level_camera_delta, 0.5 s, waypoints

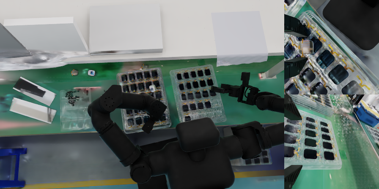R 451 1427 460, -66 63 41, 75 59 31, 108. L 89 1427 282, 12 98 16, -82 1 57, 55. Camera 1492, 0 96 27, 100 0 0

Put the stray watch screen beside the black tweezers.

R500501500501501499500 L500494500500500500470
